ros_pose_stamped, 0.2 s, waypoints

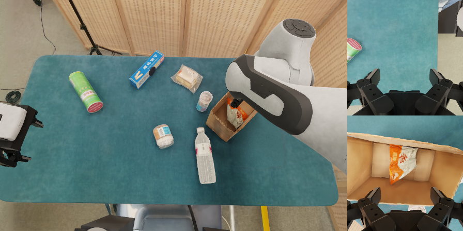R 577 -211 180, 1 6 -100, -86 51 3, 85. L 310 391 296, -2 1 -100, -100 -1 2, 85. Camera 228 -4 817, 36 4 -93, 11 -99 0
right_pose: {position: {x: 0.5768, y: -0.2108, z: 0.1804}, orientation: {x: -0.494, y: 0.869, z: 0.026, w: 0.018}}
right_gripper: {position: 0.0847}
left_pose: {position: {x: 0.3098, y: 0.3906, z: 0.2959}, orientation: {x: 0.711, y: -0.704, z: -0.009, w: 0.003}}
left_gripper: {position: 0.0849}

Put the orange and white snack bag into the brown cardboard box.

right_pose: {position: {x: 0.5746, y: -0.2234, z: 0.2128}, orientation: {x: -0.490, y: 0.872, z: -0.001, w: -0.002}}
right_gripper: {position: 0.0848}
left_pose: {position: {x: 0.3098, y: 0.3908, z: 0.2958}, orientation: {x: 0.710, y: -0.704, z: -0.009, w: 0.003}}
